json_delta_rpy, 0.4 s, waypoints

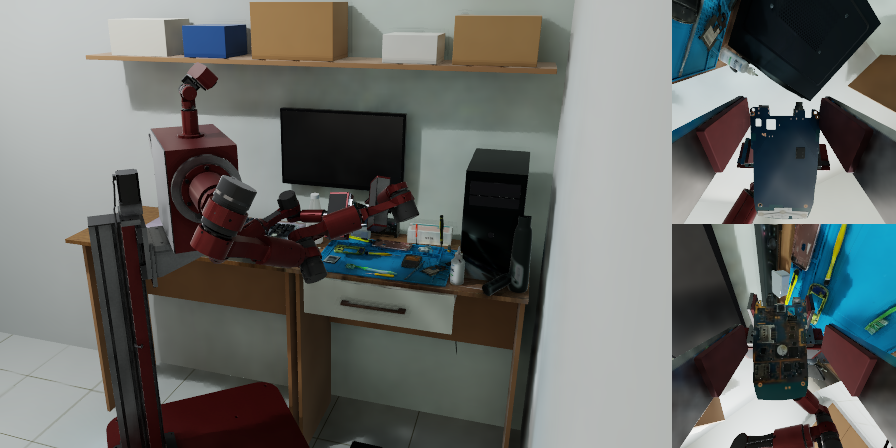R 562 64 196, 8 84 -53, -30 -49 -82, 63. L 584 108 166, 69 -71 14, 32 47 83, 55. Camera -252 -1654 848, 35 87 -34, 93 -38 0

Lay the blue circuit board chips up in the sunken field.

{"right": {"position": {"x": -8.7, "y": 10.3, "z": 0.8}, "rotation": {"roll": 1.9, "pitch": 0.6, "yaw": 0.7}, "grip": 0.68}, "left": {"position": {"x": -0.1, "y": -0.1, "z": 0.0}, "rotation": {"roll": -0.1, "pitch": 0.1, "yaw": 0.0}, "grip": 0.46}}
